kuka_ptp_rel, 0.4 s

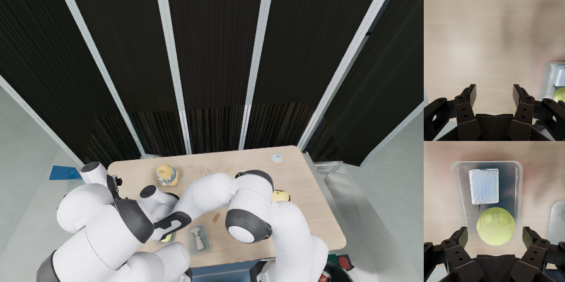R joints 45 30 22 -114 -2 136 15, 207 299 75, -19 -2 -98, 12 -99 0, 77. L joints 27 -10 14 -150 11 132 -19, 280 518 165, -17 -2 -98, 12 -99 -1, 53. Camera -82 46 1112, 65 -1 -76, -2 -100 -1

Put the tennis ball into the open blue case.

R: PTP_REL {A1 -1.40, A2 -3.78, A3 0.93, A4 1.39, A5 1.33, A6 -5.16, A7 -0.94}
